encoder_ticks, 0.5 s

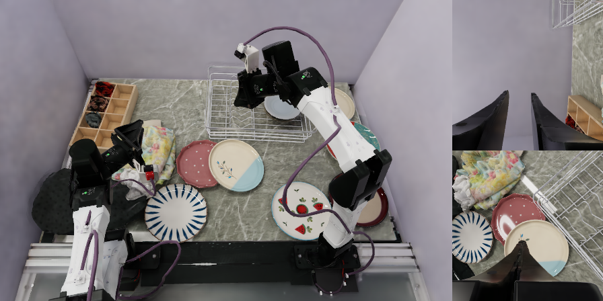R joints 30 106 114 -51 -23 -2, 378 -17 305, 42 68 -60, 73 -65 -22, 0. L joints 10 40 30 0 53 94, 287 247 287, 73 -68 -9, -11 2 -99, 28. Camera -187 50 964, 51 -4 -86, -1 -100 4
2384,3250,3350,1470,1790,2024,0,2167,2507,2392,2054,2654,3115,28

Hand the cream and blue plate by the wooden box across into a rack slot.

2384,3250,3350,1470,1790,2024,0,2171,2508,2390,2034,2659,3114,27
